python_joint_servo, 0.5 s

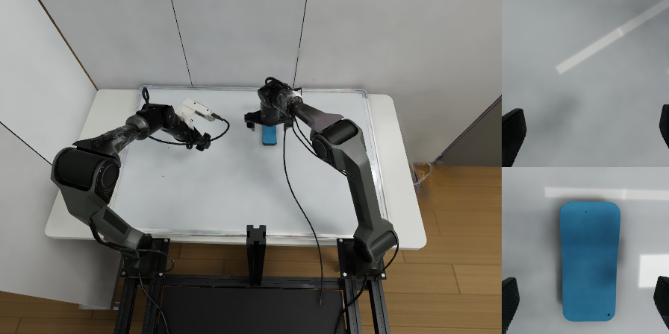R joints 34 131 -107 -10 60 37, 430 -56 60, 18 -1 -98, 1 -100 1, 100. L joints -16 92 -55 -8 35 19, 345 187 124, 32 -19 -93, -51 -86 0, 99. Camera -199 -8 938, 47 1 -88, 1 -100 -1
right.servo_j([0.597, 2.293, -1.871, -0.167, 1.053, 0.640])
right.gripper.move(0.100)
left.servo_j([-0.280, 1.608, -0.965, -0.135, 0.610, 0.339])
left.gripper.move(0.099)

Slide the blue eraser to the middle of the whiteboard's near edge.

right.servo_j([0.597, 2.329, -1.892, -0.180, 1.044, 0.658])
left.gripper.move(0.100)
